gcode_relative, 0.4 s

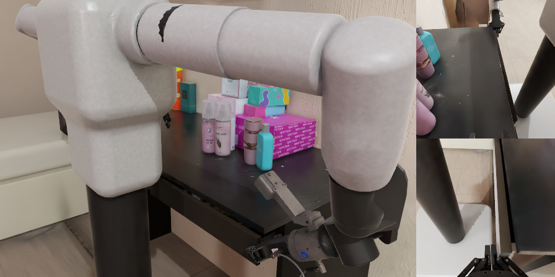R 177 -235 -50, -1 82 -57, 100 1 0, 0. L 273 275 107, -3 -74 -67, -100 4 0, 43. Camera -311 -697 411, 60 74 -30, 78 -63 0

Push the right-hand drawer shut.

T1 G91 G1 X14.3 Y0.2 Z0.0
T2 G91 G1 X0.0 Y0.0 Z0.0 A0.0 B0.0 C0.0 S44.2
